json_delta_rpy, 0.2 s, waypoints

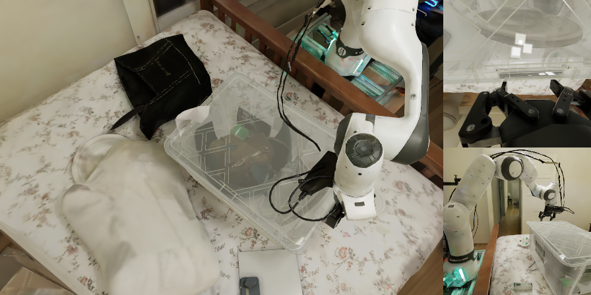R 588 402 243, -8 22 -97, -99 -10 5, 88. Camera 1008 339 1123, -30 -33 -89, -74 67 0

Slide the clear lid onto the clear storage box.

{"arm": {"position": {"x": -1.7, "y": -19.0, "z": -3.9}, "rotation": {"roll": -1.2, "pitch": 0.6, "yaw": 2.0}}}
